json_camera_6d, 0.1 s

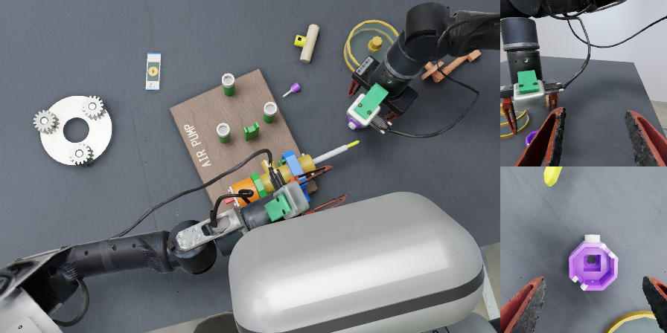R 219 -113 997, -17 36 92, -76 -64 11, 67. L 126 28 843, 91 -42 8, 42 89 -15, 42. Camera 1037, 0 -17 -98
{"right": {"position": [0.219, -0.113, 0.997], "rotation": [-0.625, 0.679, -0.385, -0.761, -0.639, 0.107], "gripper": 0.067}, "left": {"position": [0.126, 0.028, 0.843], "rotation": [0.011, -0.171, -0.985, 0.424, 0.893, -0.150], "gripper": 0.042}}

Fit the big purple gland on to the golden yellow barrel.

{"right": {"position": [0.218, -0.112, 1.000], "rotation": [-0.625, 0.680, -0.384, -0.761, -0.640, 0.106], "gripper": 0.062}, "left": {"position": [0.126, 0.028, 0.843], "rotation": [0.011, -0.171, -0.985, 0.424, 0.893, -0.151], "gripper": 0.042}}
